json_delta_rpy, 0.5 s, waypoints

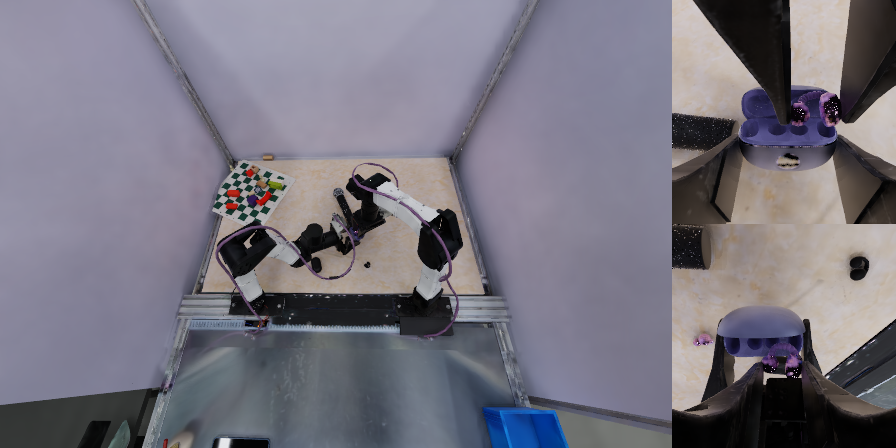R 249 -77 146, -1 0 -100, -88 -47 1, 29. L 254 -57 101, 44 -88 -18, -89 -45 4, 65. Camera -186 -29 974, 49 4 -87, 1 -100 -4

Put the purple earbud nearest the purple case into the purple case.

{"right": {"position": {"x": -0.4, "y": -0.5, "z": -18.1}, "rotation": {"roll": -0.2, "pitch": 0.8, "yaw": -0.5}, "grip": 0.28}, "left": {"grip": 0.27}}
